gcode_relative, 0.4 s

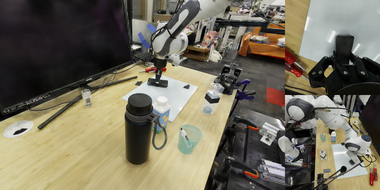R 649 -165 20, 2 -2 -100, -39 92 -3, 48. Camera 301 555 448, 44 -70 -55, -83 -56 5

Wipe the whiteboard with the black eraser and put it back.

G91 G1 X-0.5 Y-57.0 Z0.2 A0.0 B0.1 C0.0 S8.5
